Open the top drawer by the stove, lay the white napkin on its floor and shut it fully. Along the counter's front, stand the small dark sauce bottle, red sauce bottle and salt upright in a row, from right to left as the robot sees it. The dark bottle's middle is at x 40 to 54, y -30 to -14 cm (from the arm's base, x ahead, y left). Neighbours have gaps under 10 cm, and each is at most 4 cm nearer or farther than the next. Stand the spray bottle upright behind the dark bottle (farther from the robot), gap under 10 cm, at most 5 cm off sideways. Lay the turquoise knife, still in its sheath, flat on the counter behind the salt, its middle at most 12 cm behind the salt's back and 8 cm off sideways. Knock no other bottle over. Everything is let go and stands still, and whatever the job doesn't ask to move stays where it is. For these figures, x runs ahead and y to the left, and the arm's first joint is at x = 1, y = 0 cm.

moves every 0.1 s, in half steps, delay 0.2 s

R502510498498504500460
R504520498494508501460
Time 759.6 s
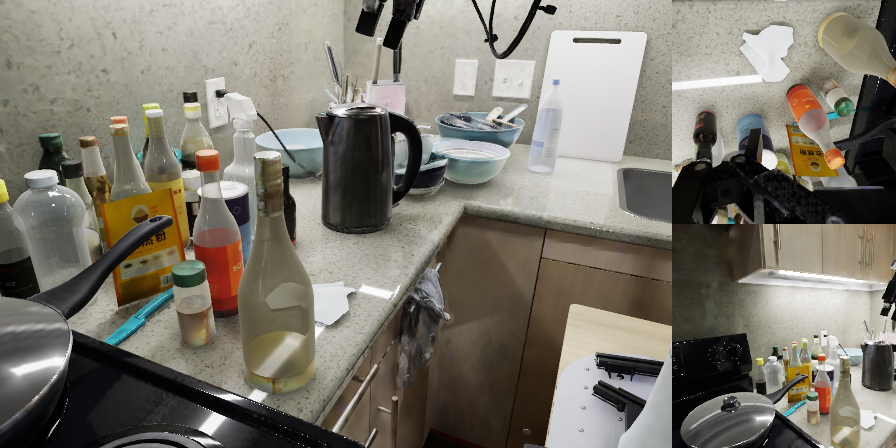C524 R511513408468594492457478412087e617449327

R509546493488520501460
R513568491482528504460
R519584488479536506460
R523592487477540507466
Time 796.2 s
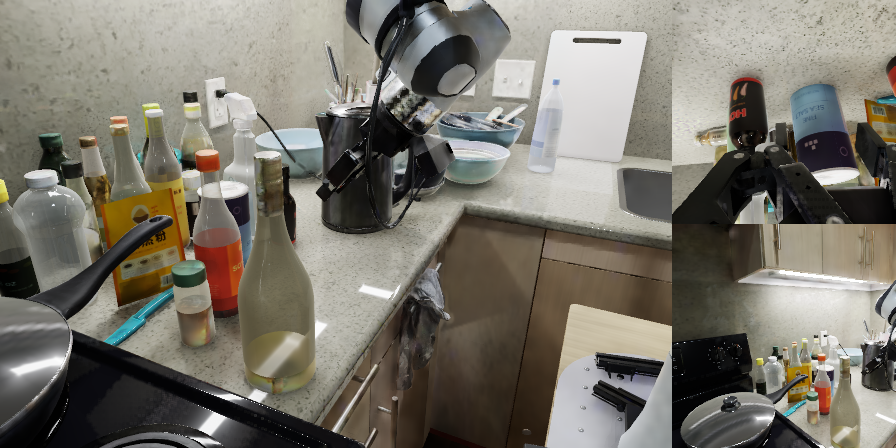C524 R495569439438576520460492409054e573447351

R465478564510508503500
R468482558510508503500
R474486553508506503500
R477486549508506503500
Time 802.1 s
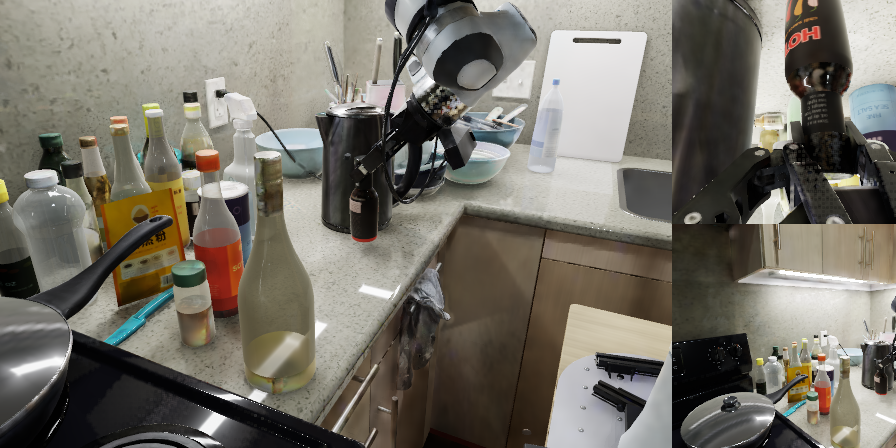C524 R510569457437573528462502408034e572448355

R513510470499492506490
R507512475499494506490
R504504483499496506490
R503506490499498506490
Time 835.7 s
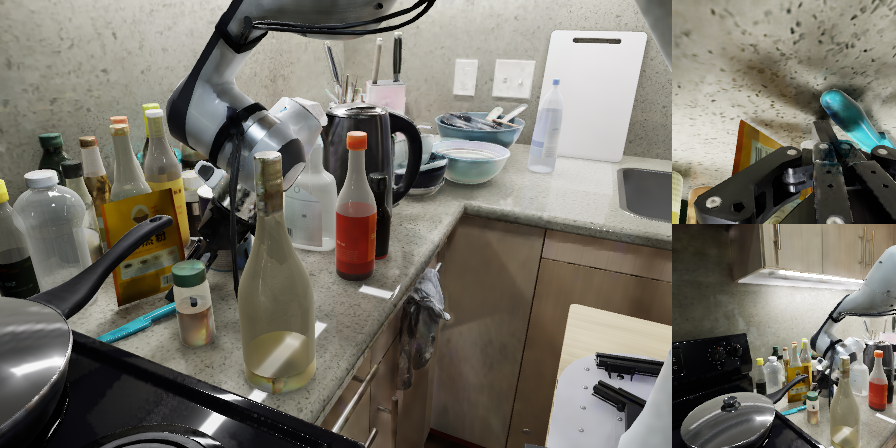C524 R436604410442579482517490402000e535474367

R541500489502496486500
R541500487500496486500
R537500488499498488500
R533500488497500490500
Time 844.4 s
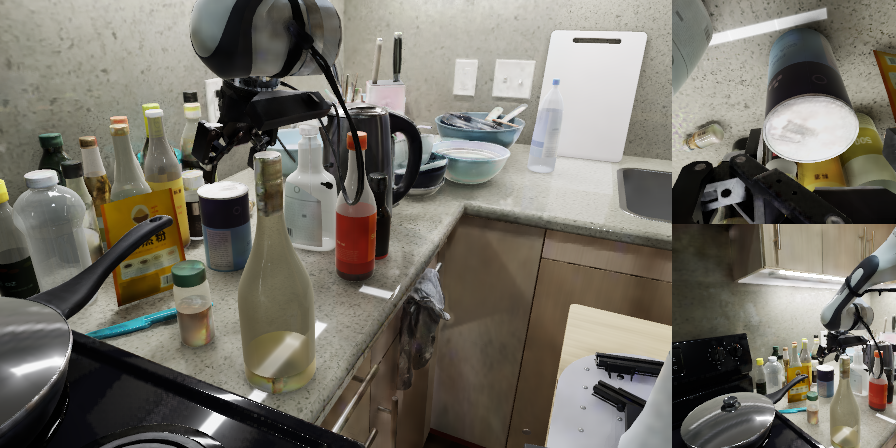C524 R456566441473594522436500423087e548457351

R494544519
R491546527
R485544532506502499500
R478540539506502499500
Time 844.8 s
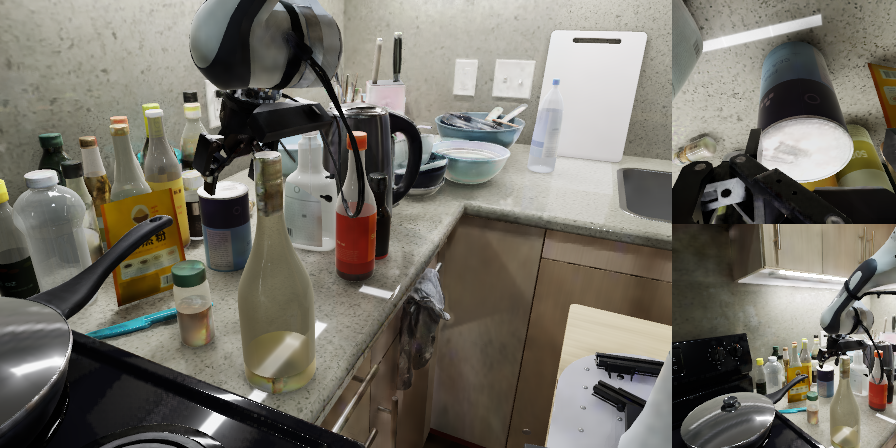C524 R457571439473594520437498423087e547458351

R471536543506502499500
R463532548506500501500
R461532551506500501500
R461534549
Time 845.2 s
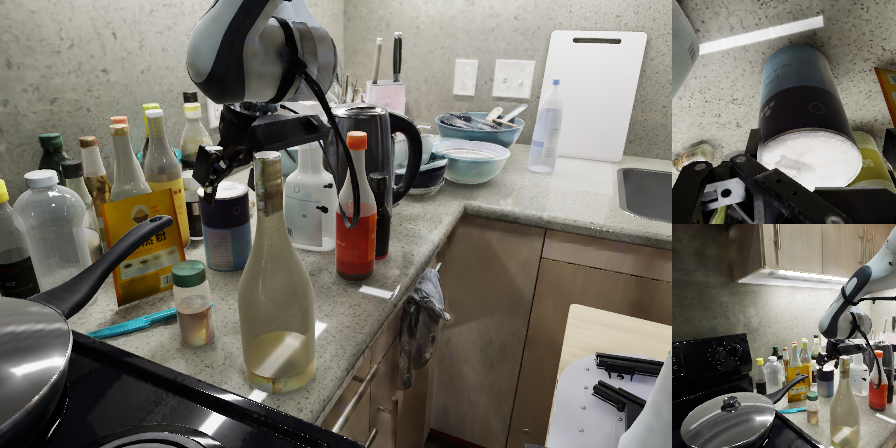C524 R455575440473594521436499423087e544460353

R461540545
R466536536
R473530529
R478522523504500500460
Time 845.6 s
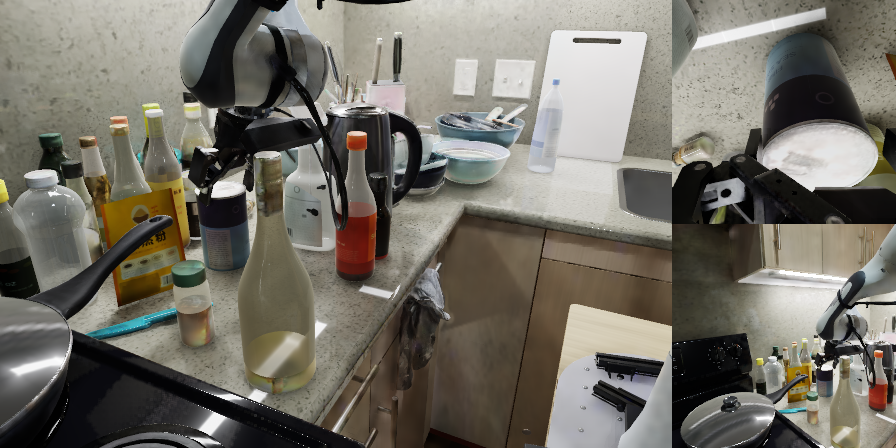C524 R452577444472594521436499423087e541463355

R482516518504500500460
R484512518502500500460
R484512516502500500460
R489498513502502500460
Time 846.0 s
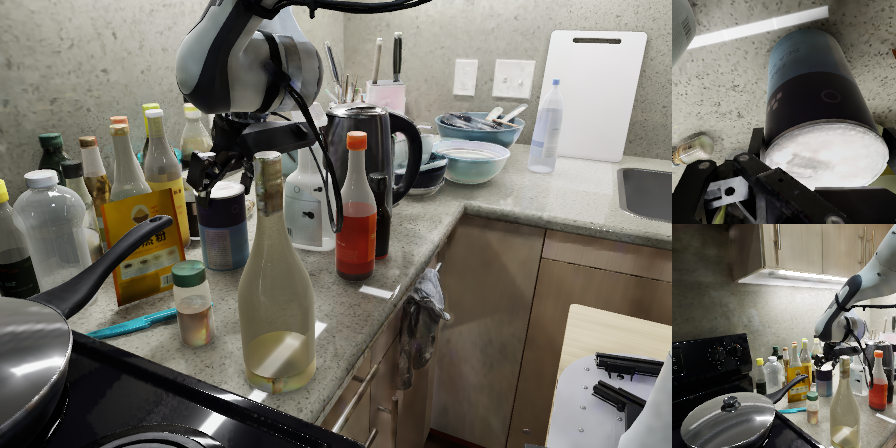C524 R451578445473594522436499423084e539464355

R497484508502502500460
R504460500
R511436491
R526430465502506500490
R542426445504510500490
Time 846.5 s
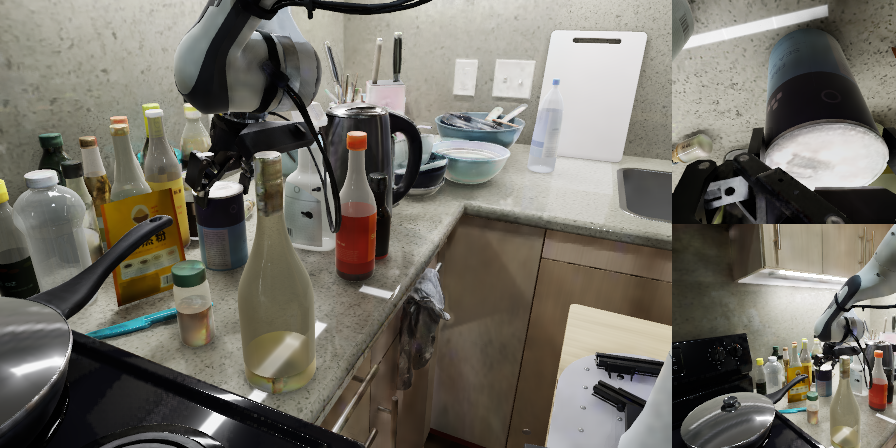C524 R451577445473594522437499423084e540464355

R546438441502512500490
R554450428502510502490
R560456425502510504490
R566460422502510504490
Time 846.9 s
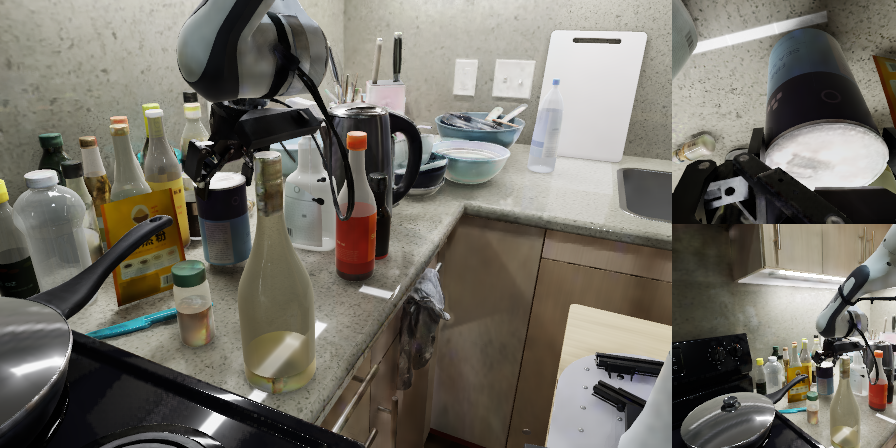C524 R455571437475594522434501425084e545458350

R556462438503508506490
R557466437503504508490
R561470437503500508490
R567476432503496508490
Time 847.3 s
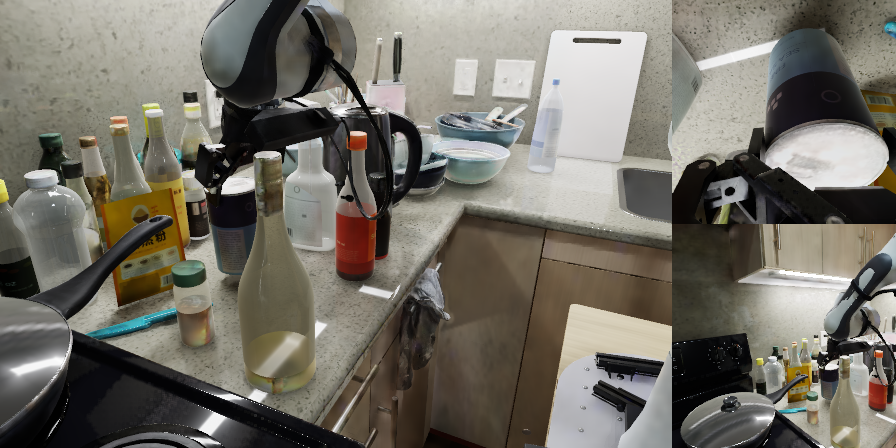C524 R462570428477595523432502426084e553453346

R554476442501496510490
R554480440501492510490
R556482440501488510490
R556484442501486512490
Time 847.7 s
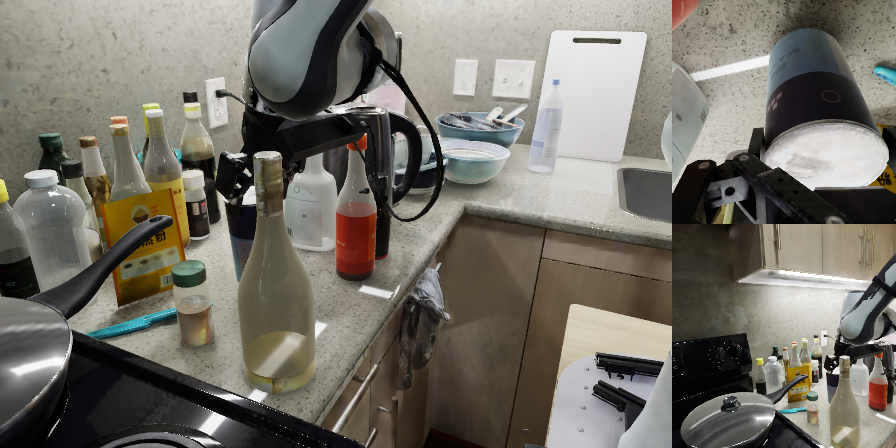C524 R471571419478595523434503425084e563449346

R552492442499488512490
R543498449499490512490
R528494463499492512490
R518498478501496512490
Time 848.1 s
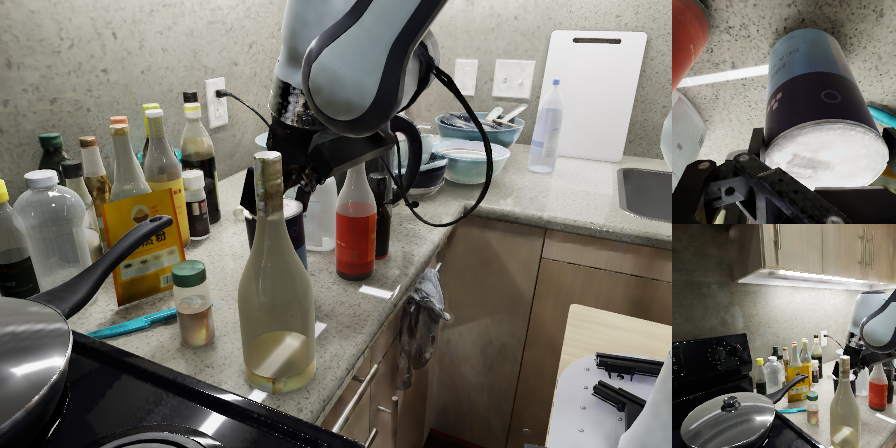C524 R480574411477595522439503420084e573446347

R509498489501498512490
R504498496503500510490
R500498500503500510490
R498496502503500508490
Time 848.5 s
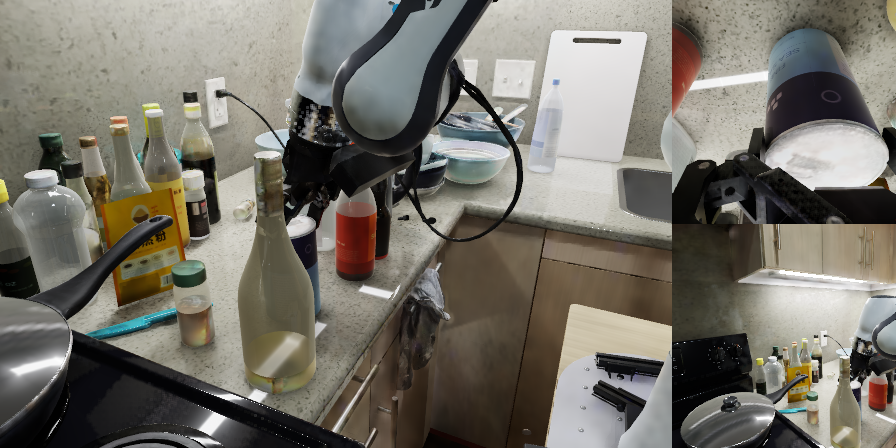C524 R484577406475595520442501419084e576446347

R500500500503500506490
R502506498
R504510498
R504516496
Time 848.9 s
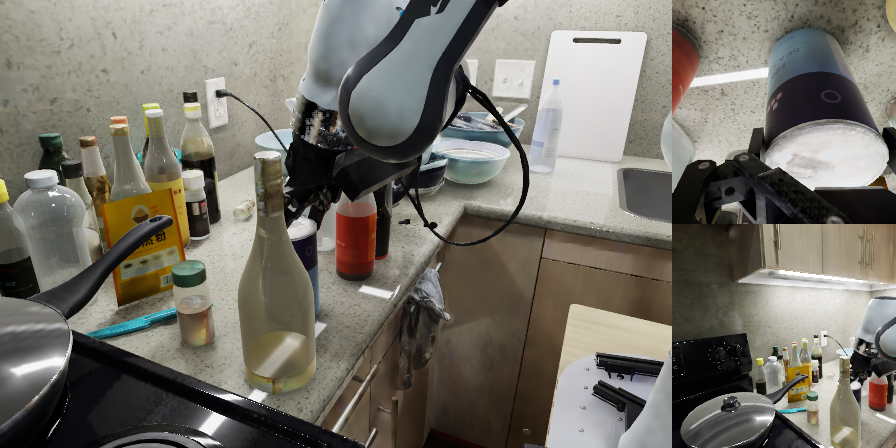C524 R484577405473594520442501419084e576446347

R506518495
R506518495
R504518496
R504518496
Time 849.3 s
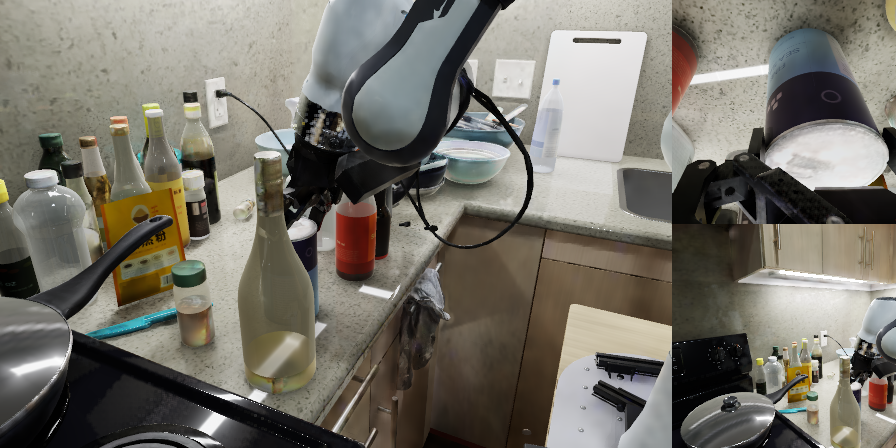C524 R484578405471594521442500419084e577446347

R504516496
R504516496
R504516496
R504516496
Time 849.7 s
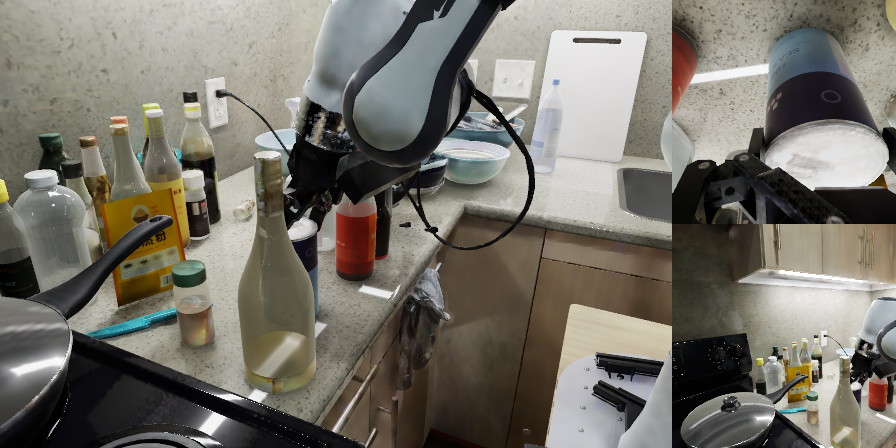C524 R484578405471594521442500419084e577446347

R504516496
R504502498
R504488498
R509486493
R517484490
R517484492
R521488490
R521490490
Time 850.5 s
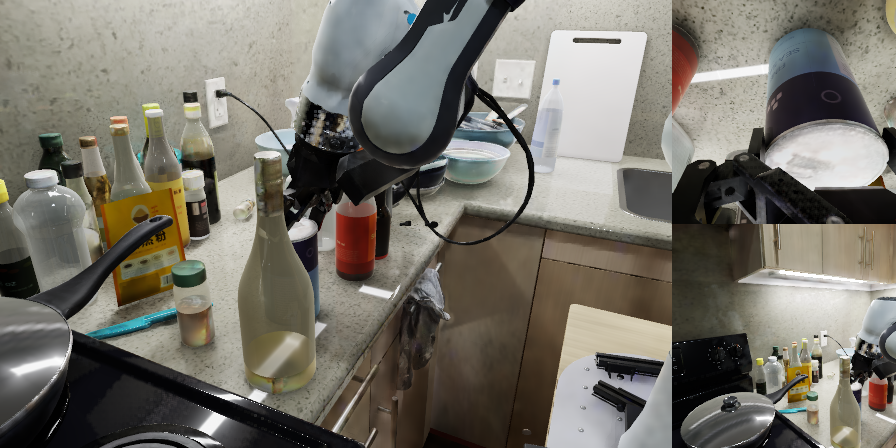C524 R485577405472594521442501418084e578446347

R521492490
R517498492
R511504495
R508506495
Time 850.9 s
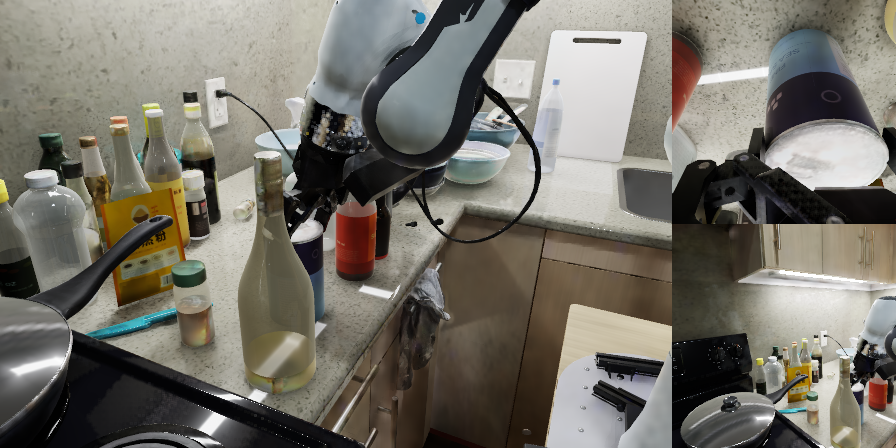C524 R486577404472594521442501418084e579445348

R508506495
R508506495
R508504495
R508504495
R508504495
R508504495
R506504495
R506504495
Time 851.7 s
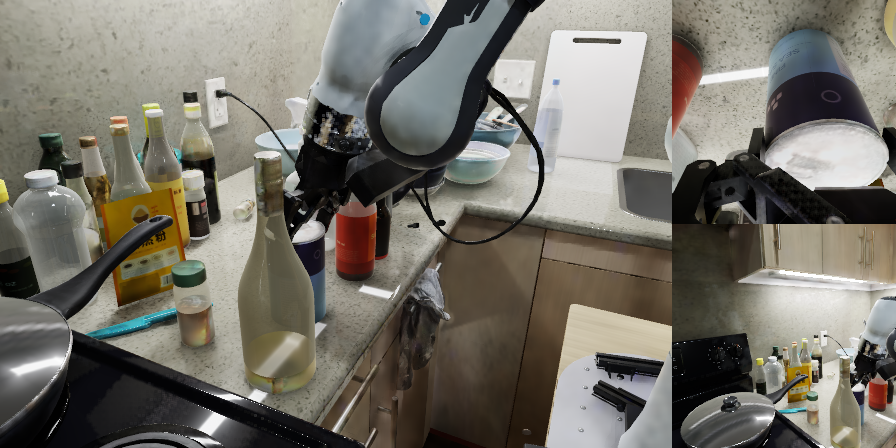C524 R487578404471593521442501419084e580445348

R506504495
R504504496
R504504496
R504504496
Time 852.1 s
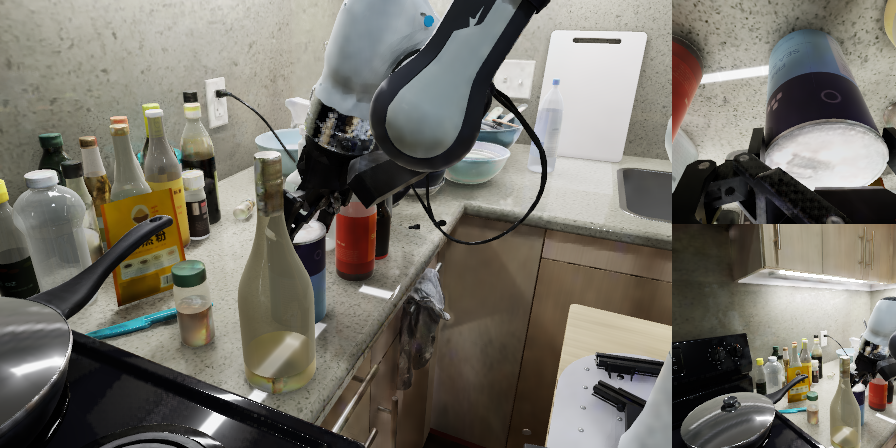C524 R487578404471593521442500419084e580445348

R502502498500500500514
R498498500
R504488498
R506474495
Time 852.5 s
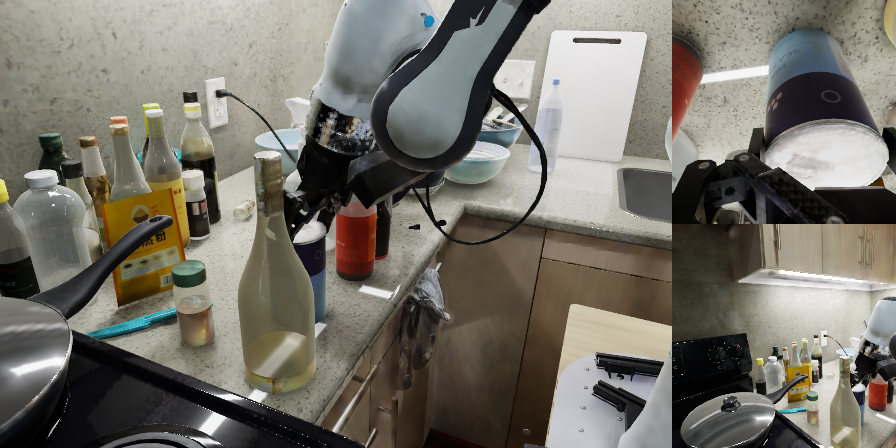C524 R487578403471593521442500419086e581445348

R508452495
R511434495
R500428500498498500500
R489428505
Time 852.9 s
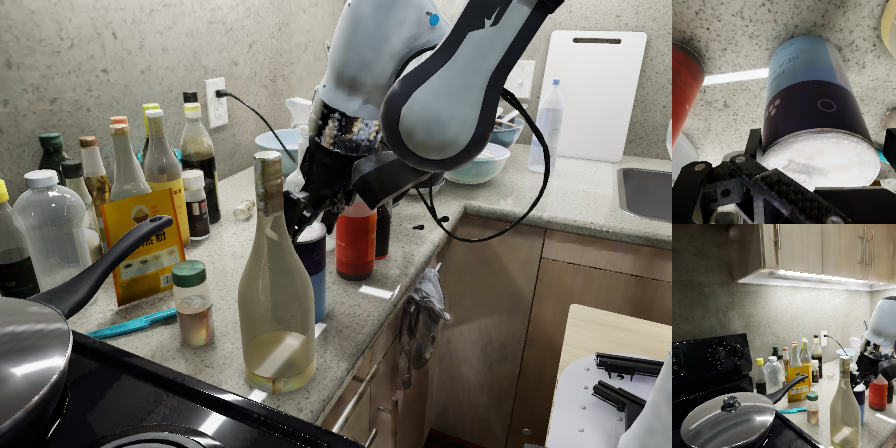C524 R489576402472593521442501419088e584445348

R460438520498492498500
R433446533497488494500
R425458534497488494500
R409478536497486494500
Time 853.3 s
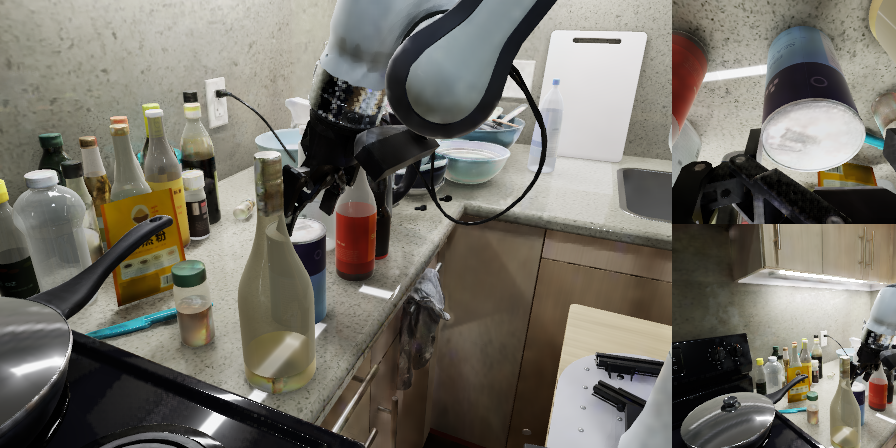C524 R488569402471594520443500418088e591445348

R401498537499484492500
R398512539501482492500
R392522544505470493500
R388528544506460495500
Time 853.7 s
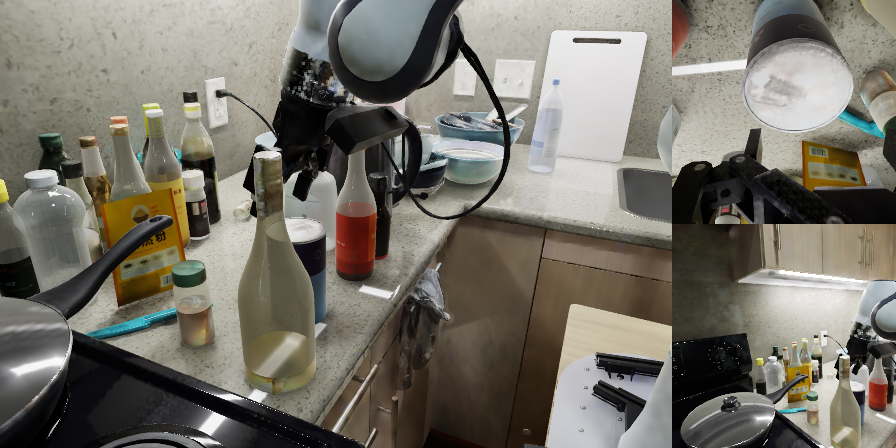C524 R478566405470594515448497415088e584445348

R400528543508450497460
R412524540508446499460
R427520530506444501460
R441516527502442502468
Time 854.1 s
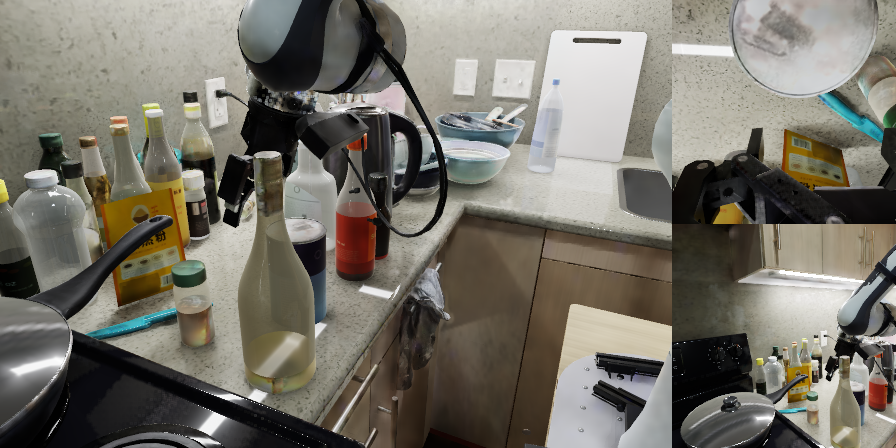C524 R467570408469595509464497407081e567448345

R448510524500442504478
R452506521501442508487
R452506517499442510500
R451508513499442510500
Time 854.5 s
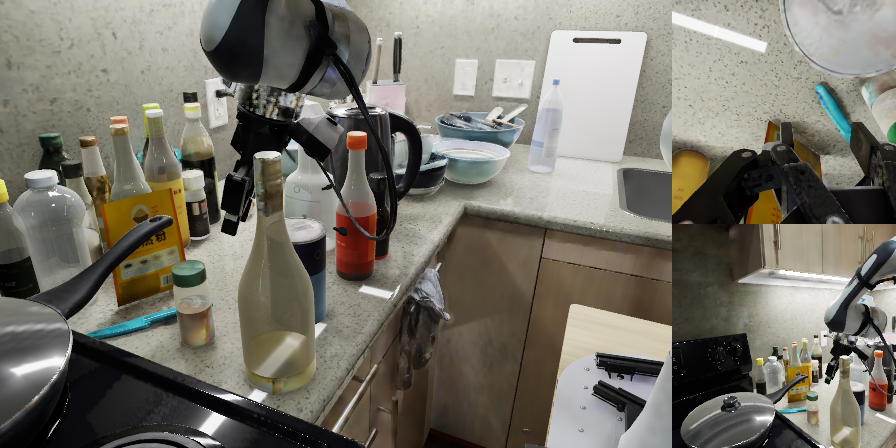C524 R462573411468595502491499400045e557451344

R451510513499442510500
R449510514499442510500
R447512514499442510500
R447514514499442510500
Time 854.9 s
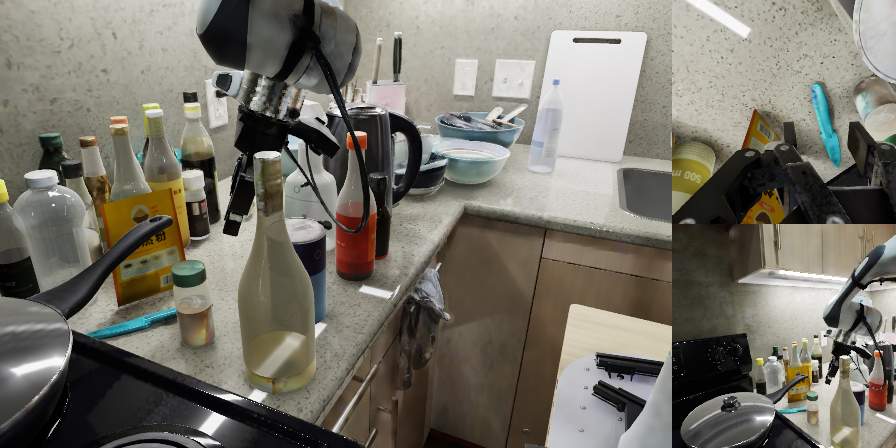C524 R461575413466594492519498402043e554453347

R447522510499442510500
R446528506499442510500
R445544496497444510500
R444556488497448510500
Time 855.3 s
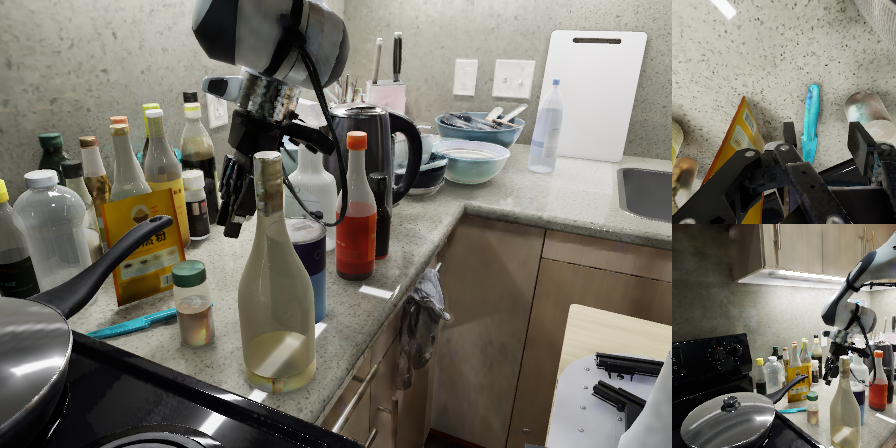C524 R459577414468593482546499411043e549456351

R448548488497464508500
R452548485497472508500
R454542485497478508500
R456536485497480508500
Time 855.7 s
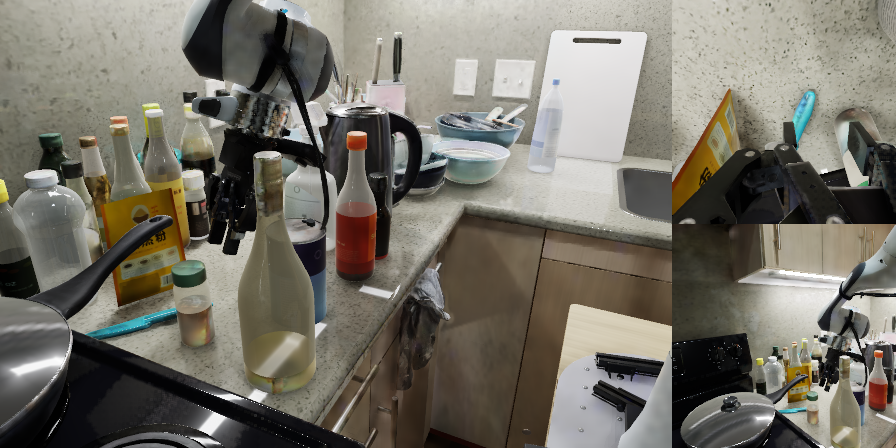C524 R457584412472593475564499423043e543461354

R458530486497482508500
R460526488497484508500
R463518492497488508500
R463516492495490509500
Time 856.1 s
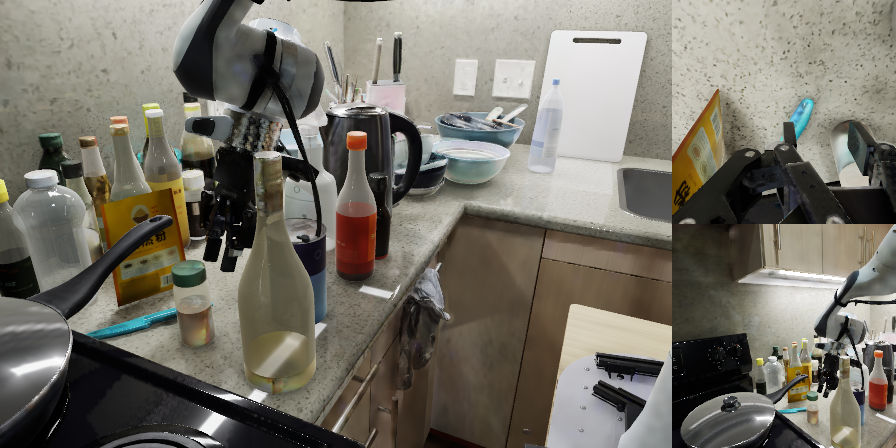C524 R456590410475593473570499429043e540464354

R463514492495490509500
R463516492495490509500
R463518490497490508500
R463516492497492508500
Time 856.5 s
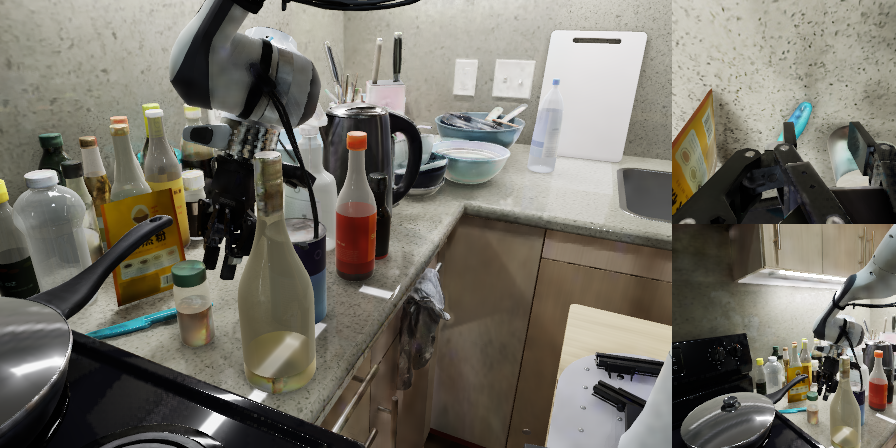C524 R455592409476593472573499432043e538465355

R465512494497494508500
R466508498497494508500
R466504500497496508500
R466502500497496508500
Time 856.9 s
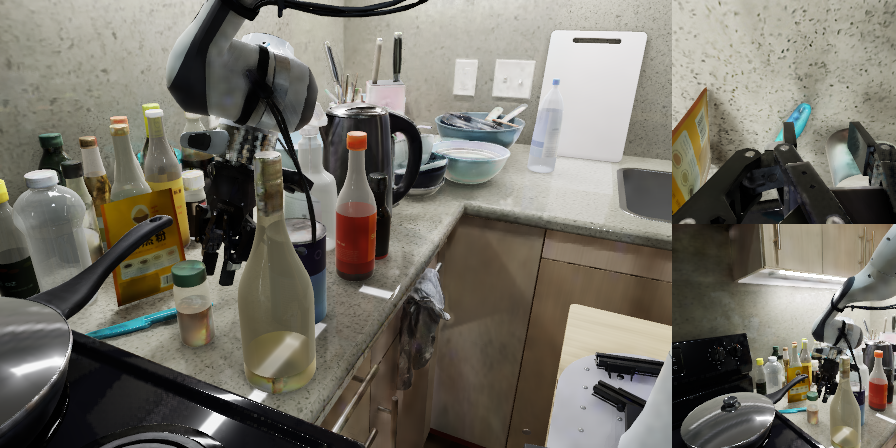C524 R455594408476593471575498434043e537466355

R466502498497496508500
R472502499497496506500
R482504500
R490502501
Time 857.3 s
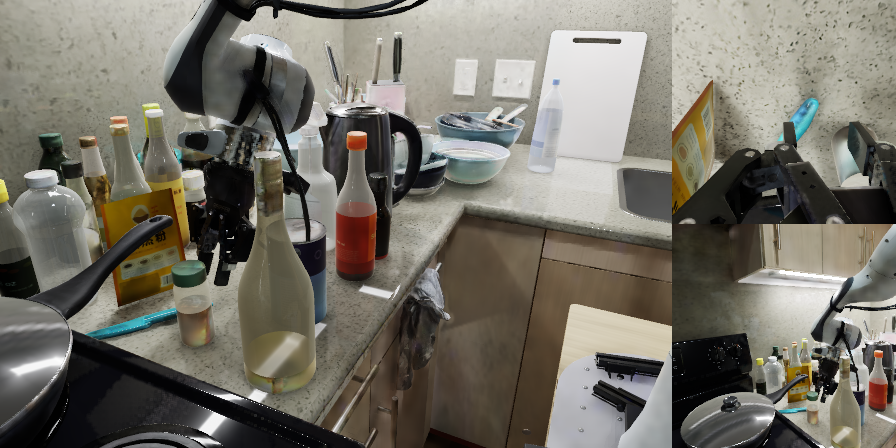C524 R452594408475592471575500434043e536467355

hold
hold
R502498498
R502498498
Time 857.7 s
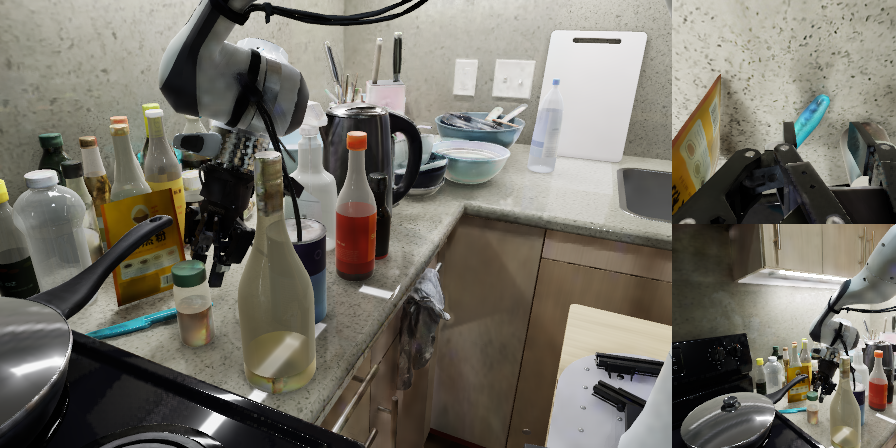C524 R450595408474592469576500435043e535468356

R502498498
R504498498
R504498498
R504498498
R504498498
R504498498
R504498498
R504498498
R504498498
R504498498
R502498498
R502498498
R502496498
R502496498
R495506494
R491514489
R484528484
R478540484
R477548488
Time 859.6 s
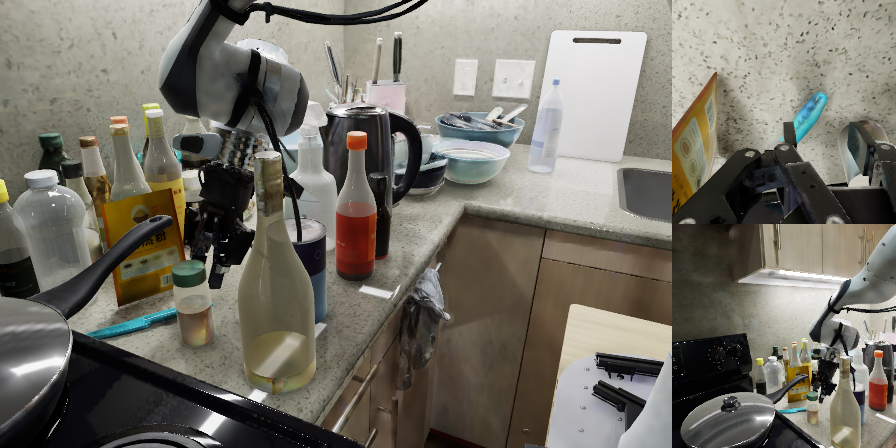C524 R450595406474591469576500435043e535468356

R477556496
R480556502
R481554506
R481542510
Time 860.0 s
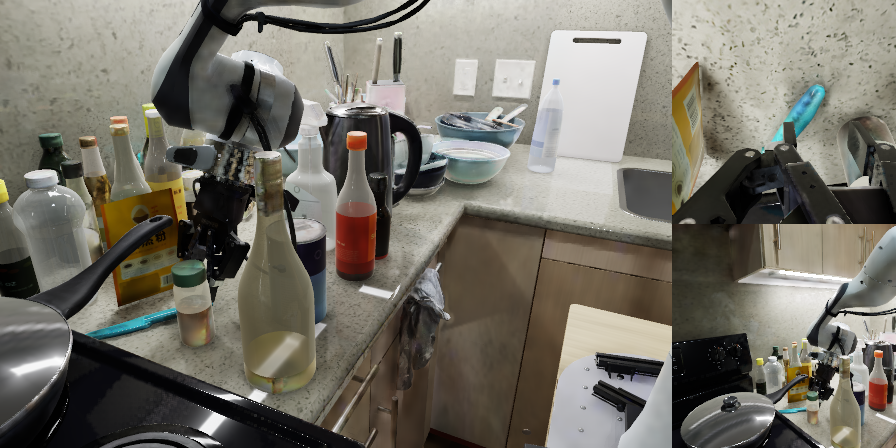C524 R449599402474591467576499435043e534469356

R481530514
R482522516504500502460
R484518518504500502460
R486518516504500502460
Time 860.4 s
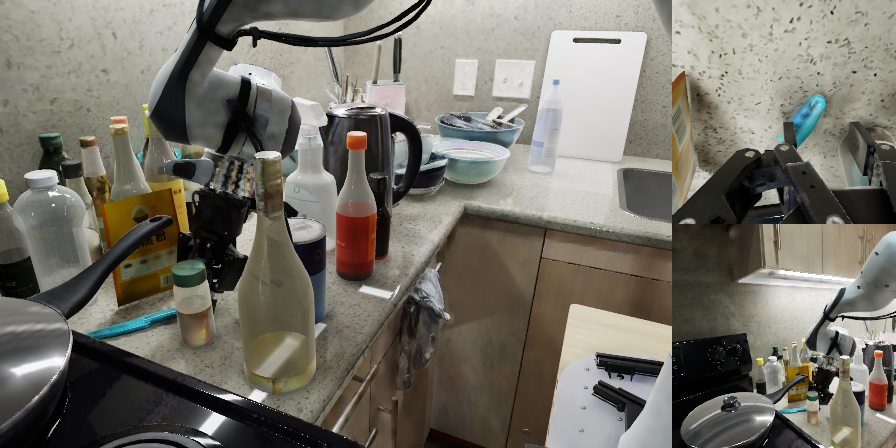C524 R448602401474591468576499435041e532471356

R493516513502500500468
R501516510502500498477
R509518509502500498483
R512508515502500496484
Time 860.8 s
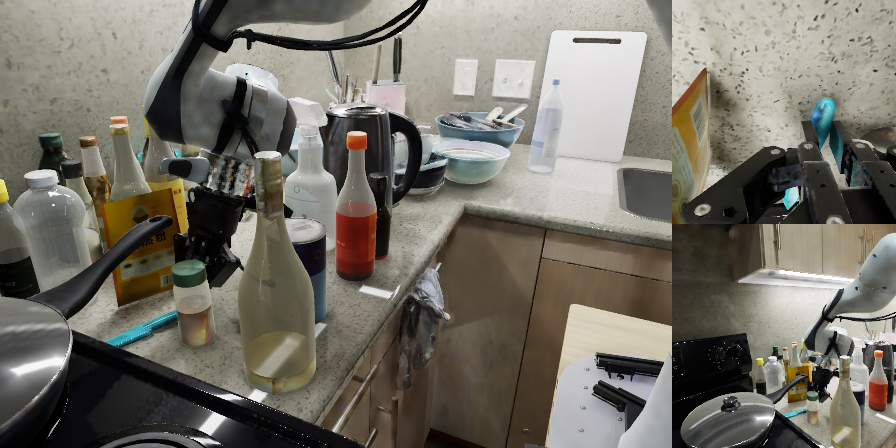C524 R446602403472591469576501435016e531472356

R516500518500500496485
R528496531500496496486
R539494540500492496488
R550496551500486496500
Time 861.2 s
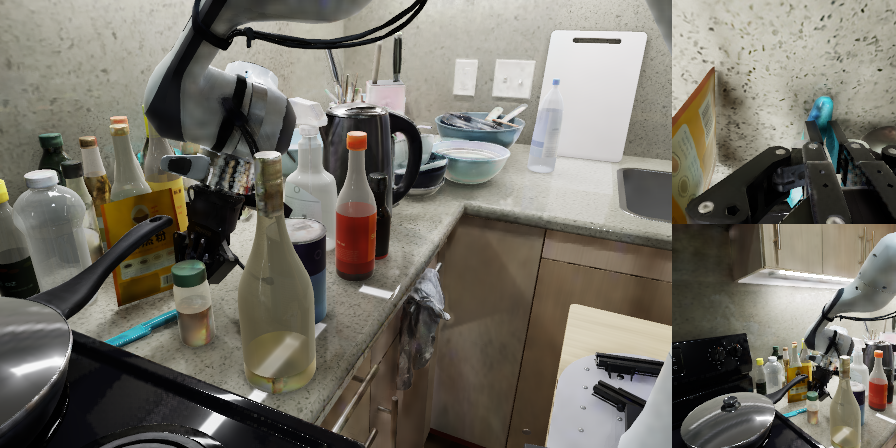C524 R445601404472591470576502435008e531472357

R552494555499482494500
R543494542499484494500
R536496536499486494500
R533500529499486494500
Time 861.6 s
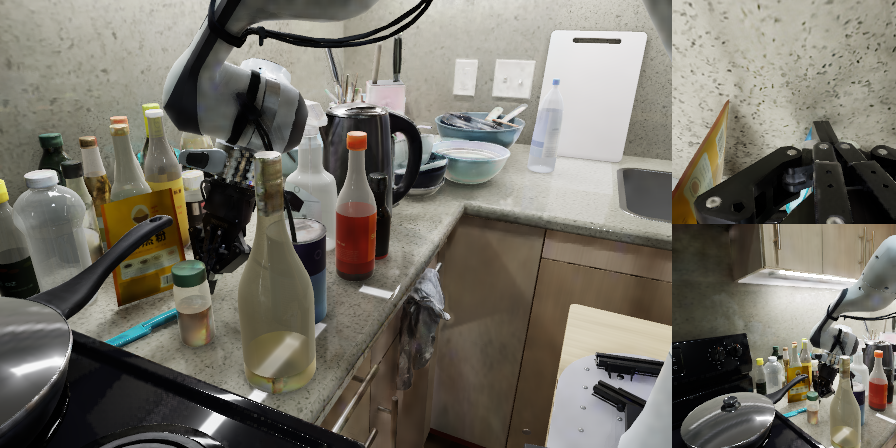C524 R451601413473591469579502438000e532472360

R531502525499486494500
R528506521499488494500
R526510517497492494500
R524510515497492494500
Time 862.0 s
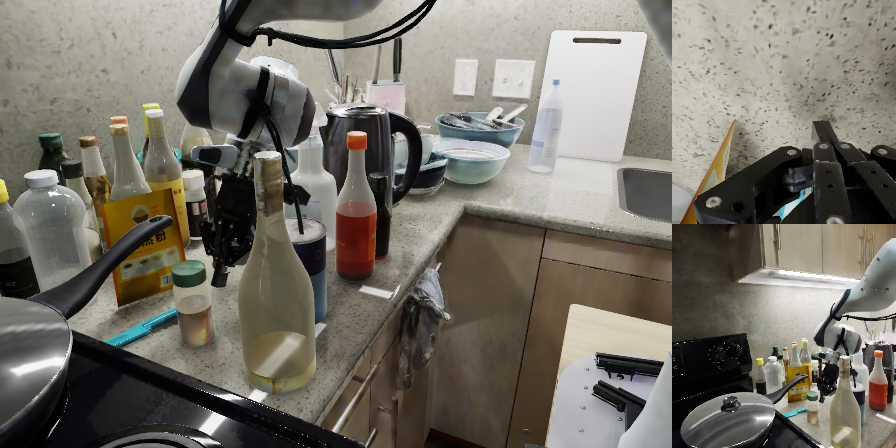C524 R454601416474591468581503442000e533473362

R521508510497494494500
R519508510499494494500
R517508508499496494500
R517510508497496494500
